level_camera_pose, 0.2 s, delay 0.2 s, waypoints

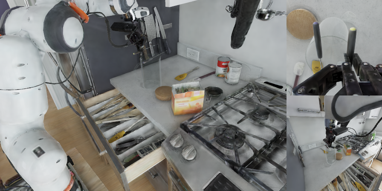R -48 339 948, 15 98 11, -74 4 67, 11. Camera 591, -5 56 83, 100 10 0
R488585487515598511426504567011

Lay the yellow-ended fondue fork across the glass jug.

R490585485512598514423501564000
